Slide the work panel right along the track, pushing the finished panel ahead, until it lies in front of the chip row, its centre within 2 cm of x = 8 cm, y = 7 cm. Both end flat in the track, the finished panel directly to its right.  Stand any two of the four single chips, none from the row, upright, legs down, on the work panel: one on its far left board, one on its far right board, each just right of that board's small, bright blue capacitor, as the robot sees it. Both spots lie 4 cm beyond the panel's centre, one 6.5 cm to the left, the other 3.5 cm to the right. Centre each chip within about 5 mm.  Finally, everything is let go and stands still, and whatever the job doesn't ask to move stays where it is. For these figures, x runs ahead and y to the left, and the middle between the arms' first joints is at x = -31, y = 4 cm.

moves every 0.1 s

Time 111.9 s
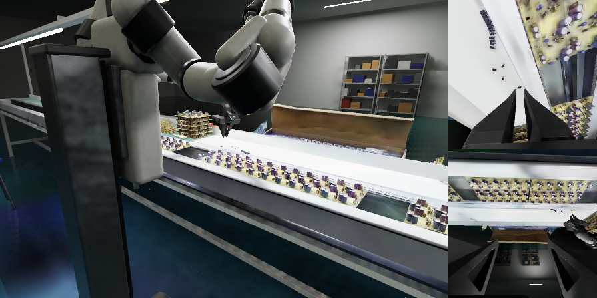C516 R531506439534584542422500563089e508500348 L502568541500600503409501459013e420486515

L516514507500508501500
L514513507501507501500
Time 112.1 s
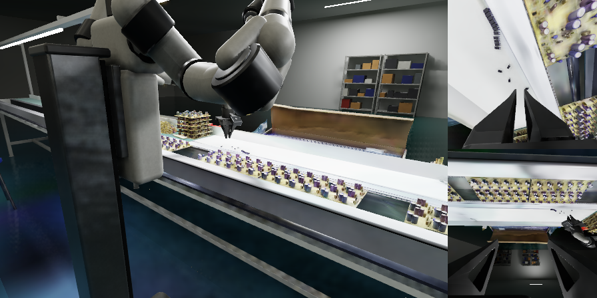C516 R531506439534584542422500563089e508500348 L505570543499600504407501464013e424488514

L511511504500506501500
L511508502500505500500
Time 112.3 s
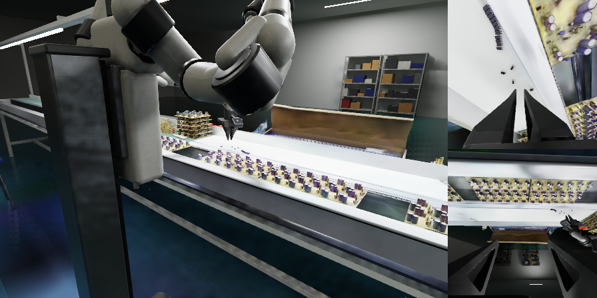C516 R531506439534584542422500563089e508500348 L507572545499600505405501468013e427489513

L507506502500503500500
L505506500
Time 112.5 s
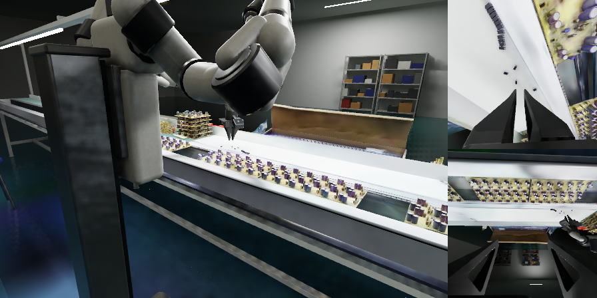C516 R531506439534584542422500563089e508500348 L509572545499600505405501469013e429490512

L504507501500502500500
L504507501
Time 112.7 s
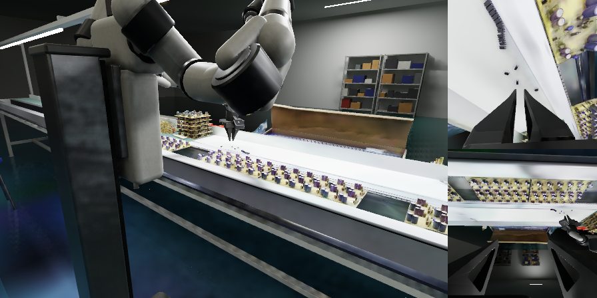C516 R531506439534584542422500563089e508500348 L509573546499600505405500470013e430490512

L504506501
L505506500499501499500
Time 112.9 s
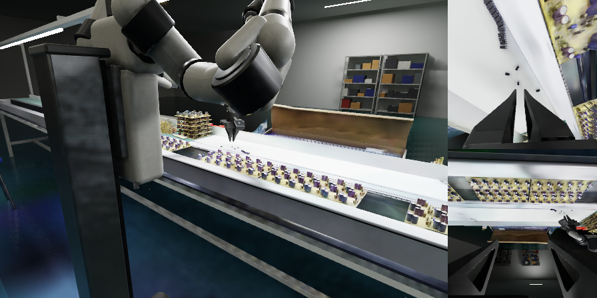C516 R531506439534584542422500563089e508500348 L510574546498600505404500471013e432491511

L505506501500502499500
L504505500
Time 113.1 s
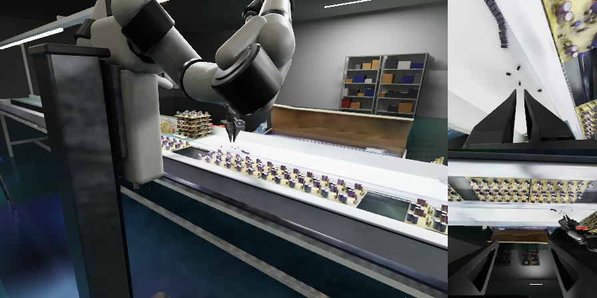C516 R531506439534584542422500563089e508500348 L510575547498600505404500472013e433491511

L503503499
L502502499
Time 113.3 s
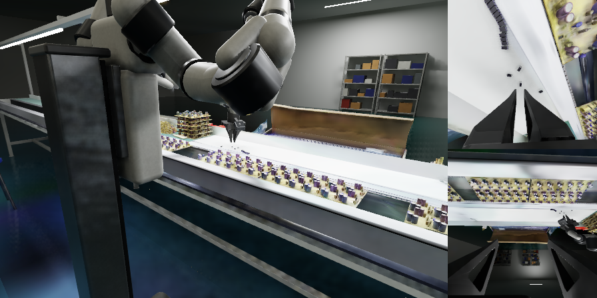C516 R531506439534584542422500563089e508500348 L511575546498600505404500472013e433491510

L501502500
L501502500
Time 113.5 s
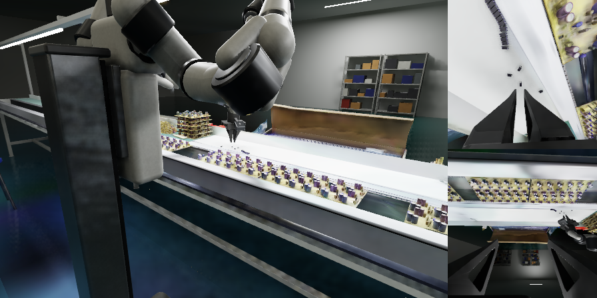C516 R531506439534584542422500563089e508500348 L511575547498600505404500472013e433491510

L501502499
L500502499
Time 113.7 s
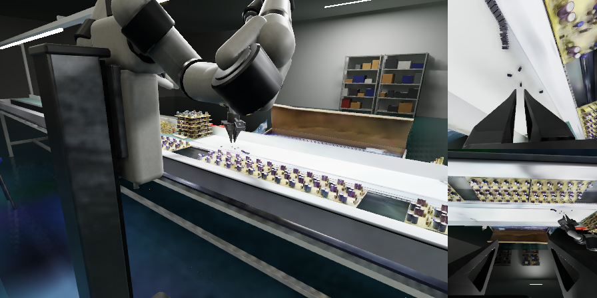C516 R531506439534584542422500563089e508500348 L511575547499600505404500472013e433491510

hold
hold
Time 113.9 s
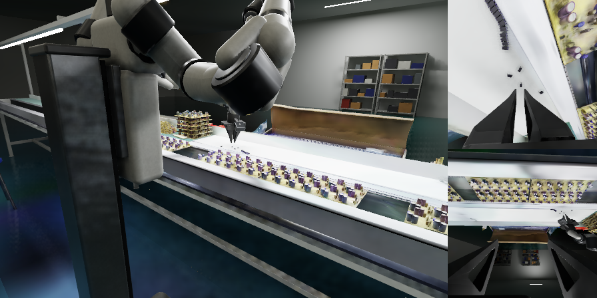C516 R531506439534584542422500563089e508500348 L511576546499600505404500472013e433492510

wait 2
L499504500
L499508500500499500500
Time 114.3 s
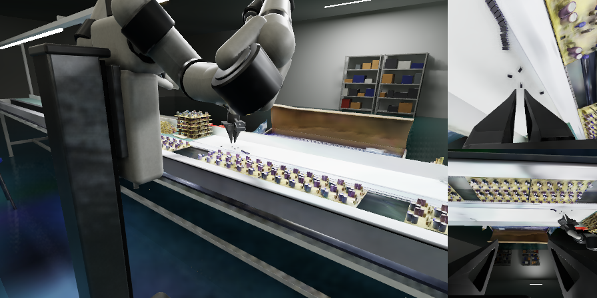C516 R531506439534584542422500563089e508500348 L511576546499600505404501472013e433492510

L499510499
L500509499
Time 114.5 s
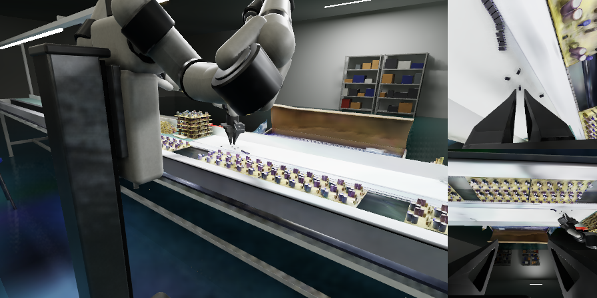C516 R531506439534584542422500563089e508500348 L510579546499600505404500472013e433493510

L501506499500499500500
L501504500
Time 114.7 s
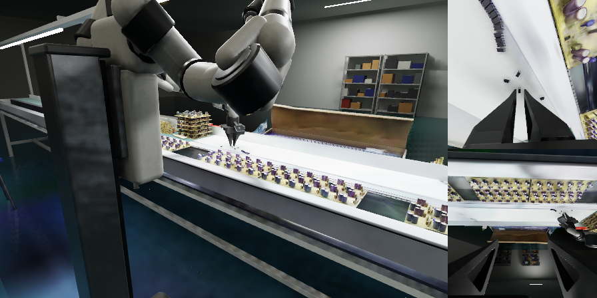C516 R531506439534584542422500563089e508500348 L510580546499600505404500472013e434493510

L501505500
L501504500
